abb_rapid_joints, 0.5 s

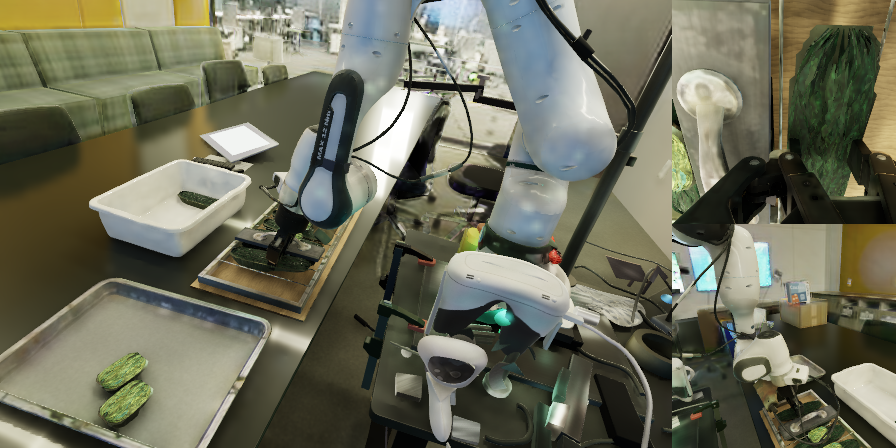R joints 7 33 6 -146 19 195 -14, 476 76 50, 26 3 -96, -12 99 -1, 38. Camera 123 716 586, 28 -82 -50, -92 -38 12
MoveAbsJ [7.5,33.3,5.8,-145.7,18.6,195.1,-13.7], vmax, fine, tool0;
g_MoveTo 37.7;

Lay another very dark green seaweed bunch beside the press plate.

MoveAbsJ [7.1,34.9,6.0,-144.7,18.0,196.0,-13.1], vmax, fine, tool0;
g_MoveTo 0.3;
